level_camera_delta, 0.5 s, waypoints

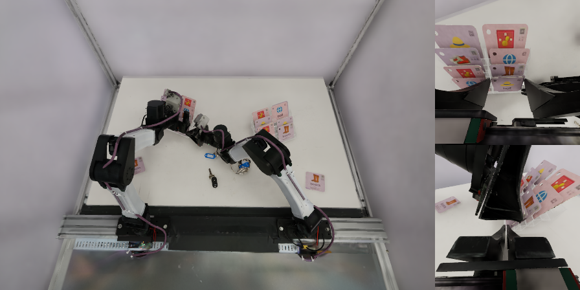R -140 902 586, -88 5 46, 46 -2 89, 0. L -175 869 637, 42 51 75, 88 -3 -48, 85. Camera 941, -1 87 50, 100 1 0

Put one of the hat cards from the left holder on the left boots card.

R500516496496500496500 L501497502502500500498
